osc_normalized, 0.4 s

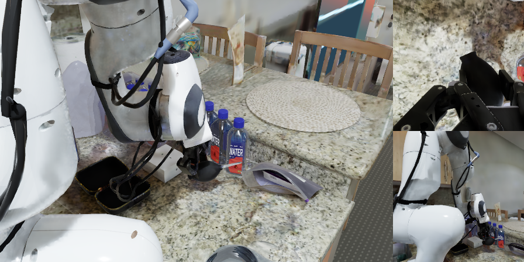R 487 139 108, 27 0 -96, 95 15 27, 45. Camera -96 -276 659, 69 50 -52, 59 -81 0

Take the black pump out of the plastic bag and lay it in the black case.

[-0.203, 0.270, 0.009, -0.035, 0.096, 0.288, 0.88]
